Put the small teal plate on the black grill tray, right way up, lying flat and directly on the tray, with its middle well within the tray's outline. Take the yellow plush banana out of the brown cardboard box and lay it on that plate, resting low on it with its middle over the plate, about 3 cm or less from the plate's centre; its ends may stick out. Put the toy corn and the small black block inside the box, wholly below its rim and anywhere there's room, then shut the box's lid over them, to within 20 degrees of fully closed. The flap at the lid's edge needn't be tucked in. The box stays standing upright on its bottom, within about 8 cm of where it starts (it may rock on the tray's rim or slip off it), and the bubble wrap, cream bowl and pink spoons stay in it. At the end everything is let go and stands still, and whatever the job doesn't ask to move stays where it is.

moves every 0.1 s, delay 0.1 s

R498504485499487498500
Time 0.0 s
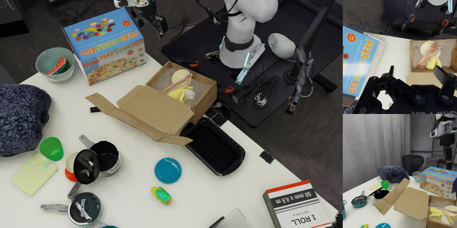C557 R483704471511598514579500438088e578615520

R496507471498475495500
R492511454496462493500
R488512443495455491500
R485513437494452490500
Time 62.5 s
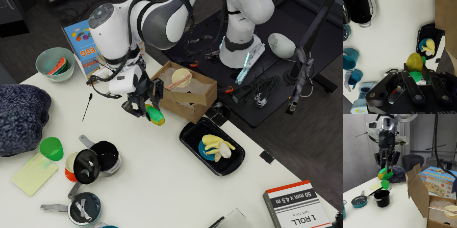C557 R488699383528595485576487564033e543625487

R532457567506511496490
R535467568506512496490
R541487570507514496490
R546503571508515497490
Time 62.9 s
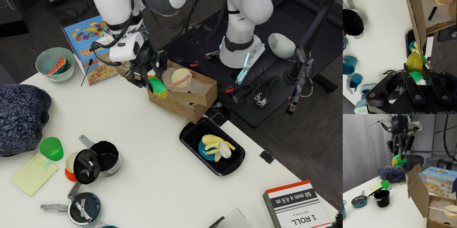C557 R491686401529595488581482555033e555619495

R550524569509517497490
R552540568509519498490
R550552561509521499490
R546560555508522500490
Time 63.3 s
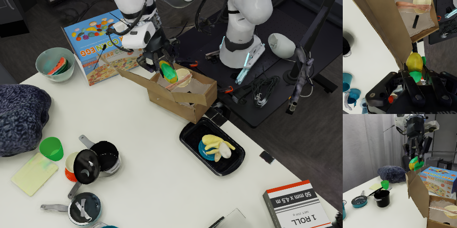C557 R501694417530595493588476541033e568615501

R543563549508522501490
R541564546508522502490
R540564543508522503490
R539564541508522503490
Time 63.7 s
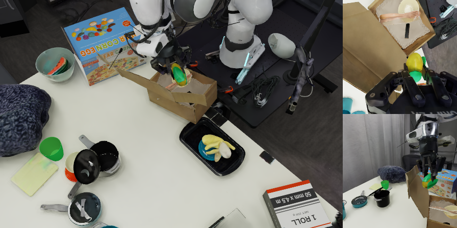C557 R509713428528596497594473523033e578615504

R539564539508522503490
R538563539508522503490
R537564537507521504490
R536564536507520504490
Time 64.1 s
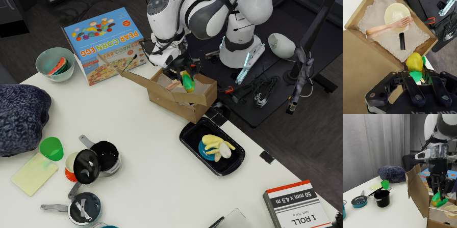C557 R518733436526597500596474505033e583615505

R533560533507517504490e516502503
R530556531506515503490e508501500
R521546522504511502490
R513538514502507500490
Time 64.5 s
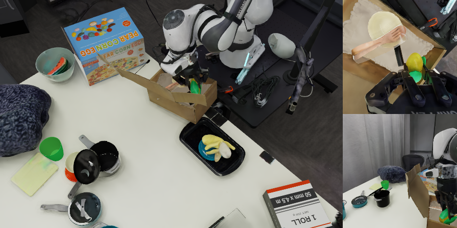C557 R525749442522597503597478493033e583615504

R508524509501506500490
R506514506500505499490
R506507507500505499523
R506503507501505499523
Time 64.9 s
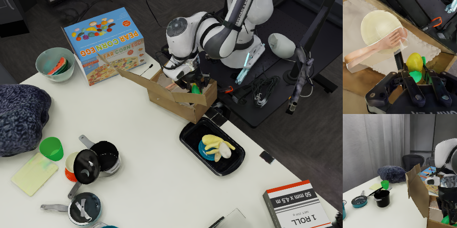C557 R525755442523597503597478492033e579615502

R506502508501505500523
R506501508501505500515
R506501508501504500506
R504501508
